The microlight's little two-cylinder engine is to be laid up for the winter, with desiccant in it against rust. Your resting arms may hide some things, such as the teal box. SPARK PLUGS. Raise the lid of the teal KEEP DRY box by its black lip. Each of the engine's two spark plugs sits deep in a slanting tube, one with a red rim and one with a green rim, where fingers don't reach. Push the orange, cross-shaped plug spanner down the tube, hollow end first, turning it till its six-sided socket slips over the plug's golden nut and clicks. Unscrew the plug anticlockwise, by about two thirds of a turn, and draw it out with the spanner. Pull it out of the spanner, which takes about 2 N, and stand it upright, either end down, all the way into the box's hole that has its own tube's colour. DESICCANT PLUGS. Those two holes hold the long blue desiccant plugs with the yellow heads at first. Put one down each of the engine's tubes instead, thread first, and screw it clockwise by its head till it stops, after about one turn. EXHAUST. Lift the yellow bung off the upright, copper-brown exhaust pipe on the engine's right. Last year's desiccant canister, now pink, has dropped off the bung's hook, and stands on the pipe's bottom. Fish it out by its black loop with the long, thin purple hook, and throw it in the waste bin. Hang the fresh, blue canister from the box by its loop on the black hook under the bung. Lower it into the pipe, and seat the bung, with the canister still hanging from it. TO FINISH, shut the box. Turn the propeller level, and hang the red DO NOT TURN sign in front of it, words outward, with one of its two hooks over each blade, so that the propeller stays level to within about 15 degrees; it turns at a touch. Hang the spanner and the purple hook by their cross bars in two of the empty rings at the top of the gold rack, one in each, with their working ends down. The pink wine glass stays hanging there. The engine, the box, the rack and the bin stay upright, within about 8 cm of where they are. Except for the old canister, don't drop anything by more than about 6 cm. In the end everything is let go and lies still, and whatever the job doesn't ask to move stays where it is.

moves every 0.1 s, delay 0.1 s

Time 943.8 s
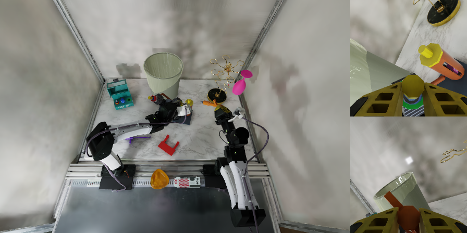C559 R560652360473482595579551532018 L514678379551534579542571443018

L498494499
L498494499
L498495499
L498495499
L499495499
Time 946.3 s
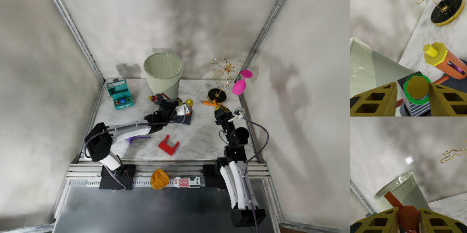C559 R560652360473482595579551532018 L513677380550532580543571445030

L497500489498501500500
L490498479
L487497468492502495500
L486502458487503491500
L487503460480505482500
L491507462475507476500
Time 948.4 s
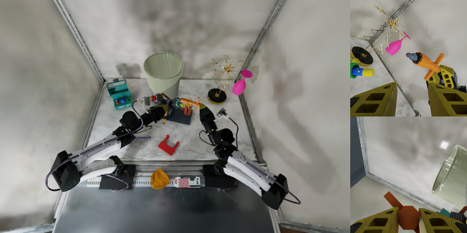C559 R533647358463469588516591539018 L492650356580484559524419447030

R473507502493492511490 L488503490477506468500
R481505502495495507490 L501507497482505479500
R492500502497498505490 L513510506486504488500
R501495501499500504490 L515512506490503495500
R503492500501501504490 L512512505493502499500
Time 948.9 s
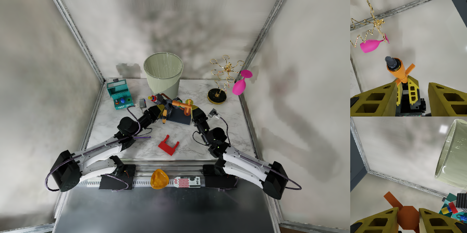C559 R525652358458473587508594533018 L491650355577475559499407463030

R503492500501501503490 L505503501497501499500
R502492500501500503490 L504502501
R501494500 L504502500
R501494500 L504503500
R501494500 L504503500
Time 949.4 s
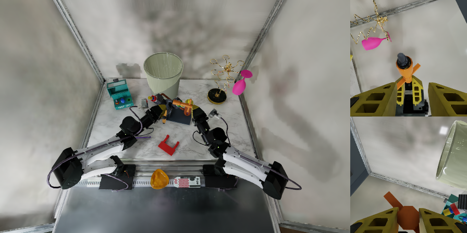C559 R526651358460473587506594532018 L492651356577477559497406466030

R501494500 L503503501
R501496500 L502503501
hold
hold
hold
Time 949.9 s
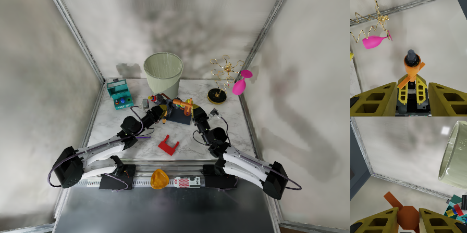C559 R526650358460471587504594533018 L493652356577477559497406467030

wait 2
L501498507500499499500
L503496513500497498500
L504495517500496498500
L503494517500496498500
L500493514501496498500
L501494512501497499500
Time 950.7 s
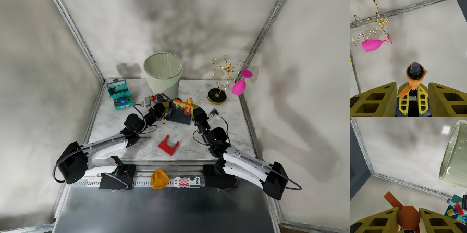C559 R526650358459471587504594533018 L496650361576476561497406467030

L501496510
L501497510
L501498510
L502498510
L502498510
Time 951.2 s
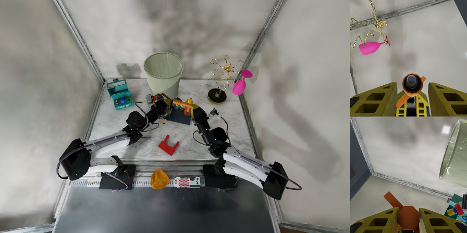C559 R526650358459471587504594533018 L498649363575476561496406467030

L500499508
L498500506
L496501505
L496501504
L496501504
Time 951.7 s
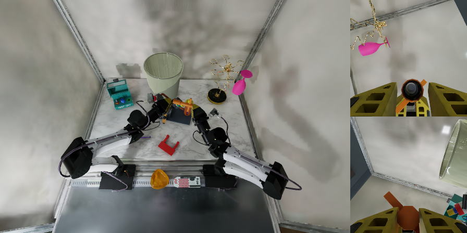C559 R526650358459471587504594533018 L499648364575476561496406467030

L497501503
L499501502
hold
hold
L500501500500500500471
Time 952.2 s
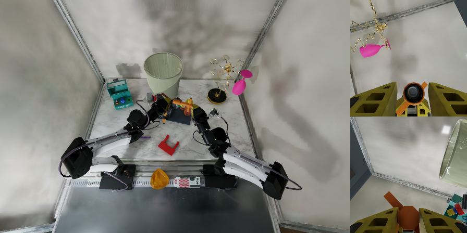C559 R526650358459471587504594533018 L498648365575476562497406467030

L500500500500500500471
L500500500500500500489
L500500500500500500489
L500500500500500500489
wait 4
L495501501
L490501501500502500490
L485501501499503500490
L482501501499503500490
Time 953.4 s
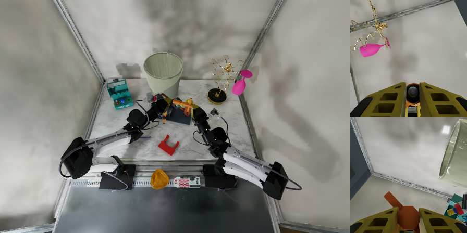C559 R526650358459471587504594533018 L497648366576476560497406466012

L479502501
R498501499 L479505499498502501490
R497501499 L484523498494503509490
R498501500 L489540496491505516490
R499501500 L482550495491504523490
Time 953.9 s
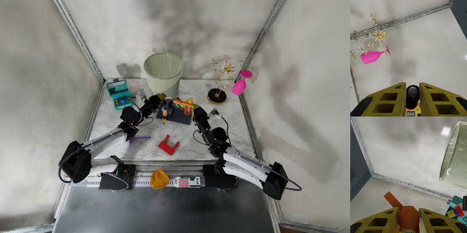C559 R526650358460471587504594533018 L488647370574476563499406466012

R498501500 L472555496492501529490
R499501500 L458554497493498532490
L453554496494497534490
R499502500 L450555498493495536490
L450554499493494536490
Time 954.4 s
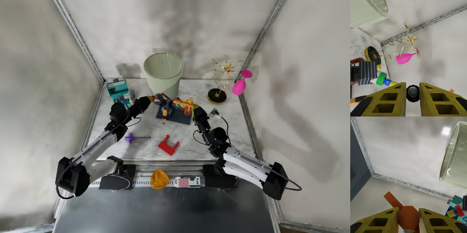C559 R526649358460471587504594533018 L468659374569502572533410471012

R503507509499503485490 L451546503494493536490
R507512517497506471490 L451536506497493534490
R512514523497508460490 L453531510498492534490
R515515524497508455490 L453533514497491534490
R516516523496507456490 L455537520496490534490
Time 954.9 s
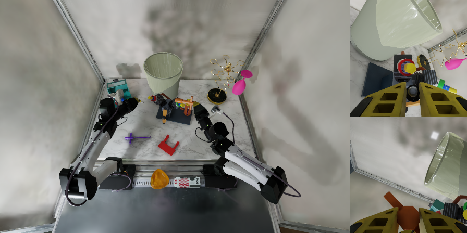C559 R529651364460482590528591530018 L448669380552526582566427481012

R518515524495507457490 L454539524495488534490
R520512525494507460490 L456539527495487534490
R522509525494506461490 L457536528496486534490
R522511526492505461490 L459535530496486534490
R524511526491505462490 L460533533497486534490
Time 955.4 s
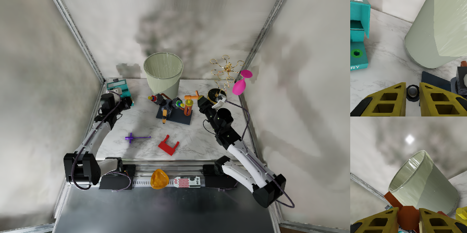C559 R538650373467504594569569521018 L432683391524546586590458498012

R525510526490504462490 L465529537499488532490
R527509525489503463490 L471526539501490530490
R529508525488501463490 L481530536500494524490
R530509524486500464490 L490535534498497518490
R531509524483499464490 L495527528500499512490
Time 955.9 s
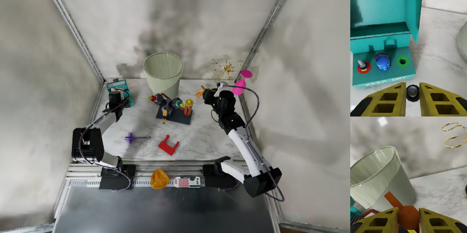C559 R550650386481530593594532509018 L419704406493557582599493513012

R532509523482499465490 L497517523502500507490
R530495532487501472490 L499512517502501504490
R529483539492503479490 L499512515500501503490
R521486529496503487490 L499510510
R514496514497502492490 L501506505
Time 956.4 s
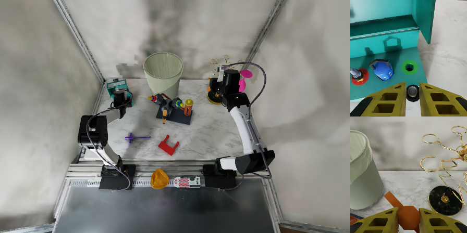C559 R559643401493545589600504506018 L418712412490559580599498514012

R509507501497501495490 L501501502
R508506500498502496490 L501499501
R508503502499502497490
R508502502499502498490
R507502502500502498490
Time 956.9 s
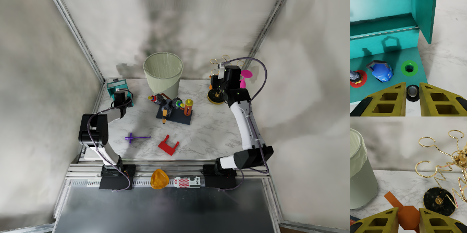C559 R560644400494547588600500507018 L418713413490558581599499513012

R504501502
R502500502
R501500502
R501500502
R501500502
R501500502
R501500502
hold
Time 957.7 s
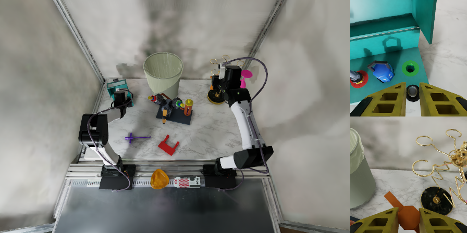C559 R561645400495548588600499506018 L417713413490558581599500513012

hold
hold
hold
R502486508503501501490 L499500506
R504474514505501501490 L498500511500499500490
R506462520507500501490 L497500515500498500490
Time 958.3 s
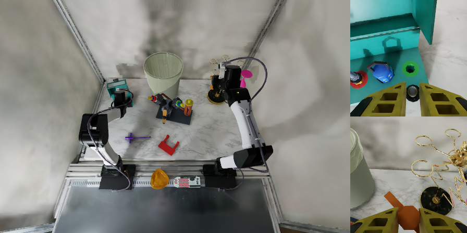C559 R561644402495547588600499506018 L417713413490558581599500513012

R507458520508500501490 L497500514
R507469521505499500490 L496501513500498499490
R505482523 L496502513499497499490
R503497524498497500490 L496504512499497499490
R501505522496497500490 L495505511498497499490
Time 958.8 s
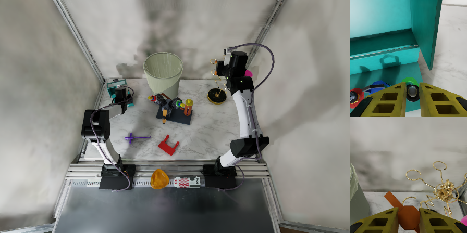C559 R566629415499536593600498501018 L417712421488556582599500514012

R498508513496496501490 L496506506498497499490
R497505510496496501490 L497507502497498499490
R497502507497496501490 L497508498497498499490
R497501507498496501490 L498508498497498498490
R497504506497496501490 L498509498497499498490
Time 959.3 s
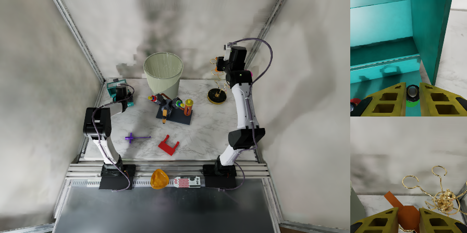C559 R568630421500537593600498501018 L416712424487556582599501515012

R496506505497496501490 L498508498497499498490
R496507505496496501490 L498508498498499498490
R495508503496496501490 L498509498498499498490
R495508502496496501490 L498509498498499498490
R495507499496496501490 L499508498
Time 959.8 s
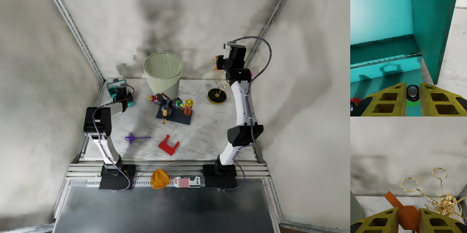C559 R568631424499538592600498502018 L416713424486557581599501516012

R495505498497496502490 L499506499
R495504497497497502490 L499505499
R495504497497497502490 L499505499
R495503497497497501490 L499504499
R495503497497497501490 L499503499
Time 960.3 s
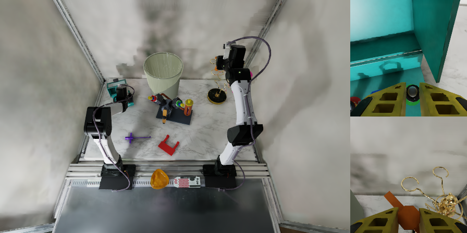C559 R568632425499539592600498502018 L416715424486558581599502516012

R496503498497497501490 L499502499
R497504498498498501490 L499501499
R498504499
R500503500
R501503500 L501501499
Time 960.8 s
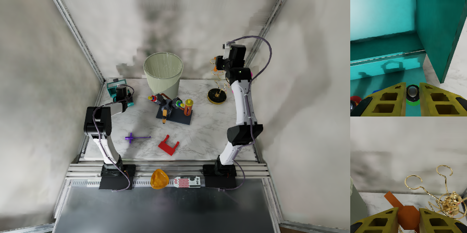C559 R567632424496541591600499505018 L415715424486558580598500517012

R501502500 L501502499
R501502500 L501501499
R500502500 L501501499
R500502500 L501501499
R500502500
R500502500
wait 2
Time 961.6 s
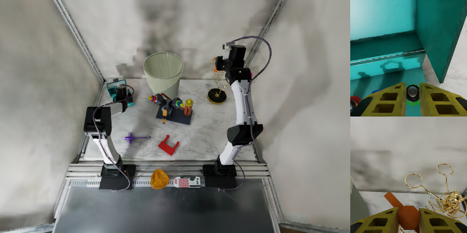C559 R567633424496542591600499505018 L415715424486558580599500517012

R500498500
R500498500
R500498500
R500498500
R500498500
R500497500
R500497500
R500500501 L500503499
R500503501 L499505500
R500503502500500500490 L499505500
R500500502 L499507500498500500490
R500496502 L499509501
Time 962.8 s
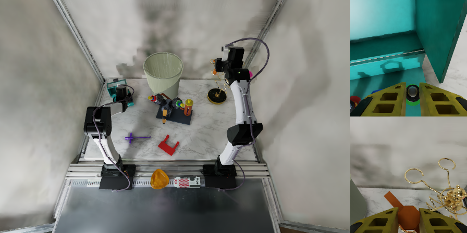C559 R567637424496544590600499505018 L415715424486558580599500517012

R500496502 L499508501
R500499502502500500490 L499508501
R500498502 L499507501498500500490
R500495502 L499505501
R500496502502500500490 L499506502
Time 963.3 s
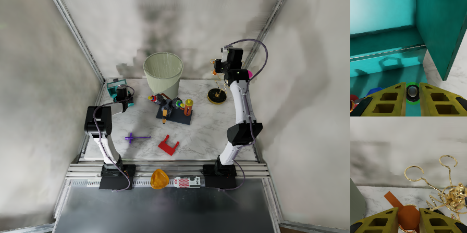C559 R567640425496546589600499505018 L415717424486559579599500517012

R500495502 L499507502
R500495502 L499506502
R500497503 L499506502
R500499504 L498505503499499500490
R500498503 L499505503
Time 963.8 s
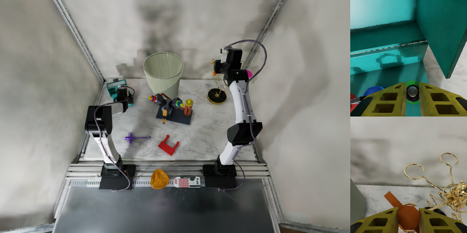C559 R567642425496547588600499505018 L415719423486560579599500517012

R500495502 L499505502
R500490501503500500490 L499504502
R500488501504500500490 L499504502
R500488501504500500490 L498504502
R500488501504500500490 L499504502
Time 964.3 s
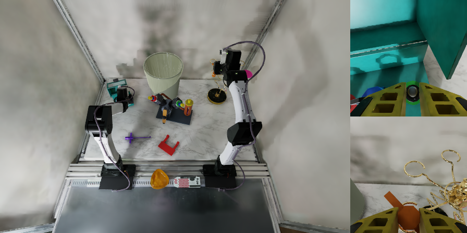C559 R567643426496547588600499505018 L415719424486560579599501517012

R500489500503500500490 L499503501
R500491500
R500492499 L499497502
R500494499 L500497502
R501497499 L500497501
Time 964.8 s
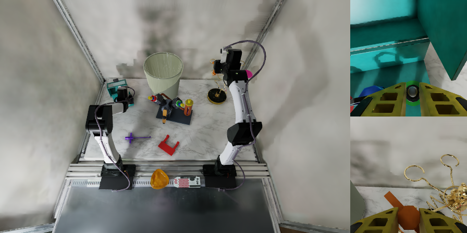C559 R567641426496545589600499505018 L415721424486561578599500517012

R500498499
hold
hold
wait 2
L500499500500500501514
L500499500500500501508
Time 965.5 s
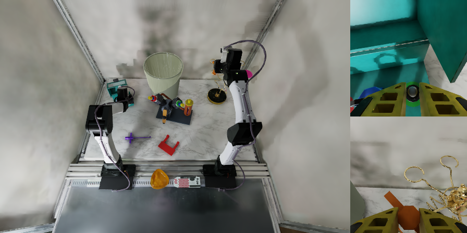C559 R567641426496545589600499505018 L415721424486561578598500517012

L500499500500500500506
hold
hold
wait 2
R500508503497500500490 L500493496
R500515506494500500490 L501488493
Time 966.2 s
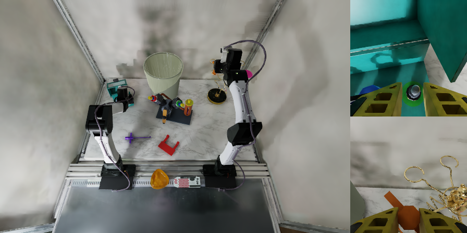C559 R567640426496544590600499505018 L415721424486562578598500517020

R500524508491500500490 L502482489
R500538511487500500490 L502475487
R500552514483500499490 L503472485
R500559514481500499490 L503475482
R500559512481500499490 L502487483
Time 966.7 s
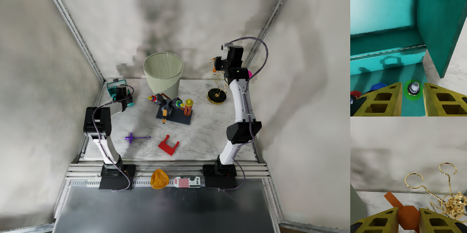C559 R567636428496542590600499505018 L415714422486560578599500517020

R500562509481500499490 L502494482
R500563507480500499490 L502497482
R501565507480500499490 L503496481
R500565507480500499490 L503494485
R501566507480500499490 L503493486
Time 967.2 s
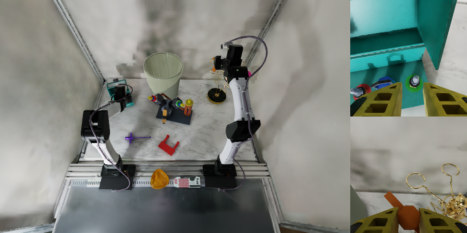C559 R566636429496543590600499505018 L415710419486561578598500517020

R501567507479500499490 L504494486
R501569507479500499490 L504494485
R501570508479500499490 L504493485
R501571507478500499490 L505495486
R501571507478501499490 L505498488
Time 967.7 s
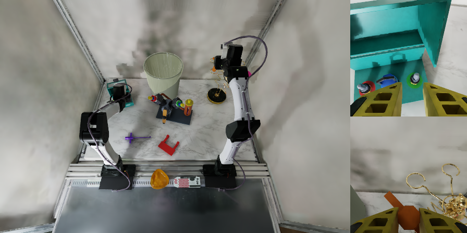C559 R566636429496543590600499505018 L415706417486561578598500518020

R501570507478501499490 L504501489
R501570506479500499490 L504502489
R501561505482500499490 L503501490
R501544502487500499490 L503501490
R501530501491500500490 L503499493
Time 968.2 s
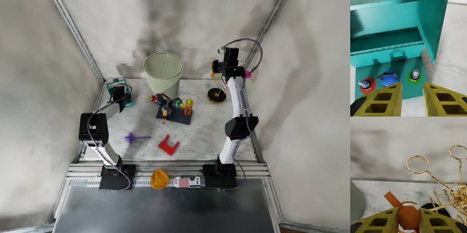C559 R566650430496555583600500505018 L416707415486562578598500518020

R501520501494500500490 L502499497
R501511500497500500490
R501504501
hold
R501498501
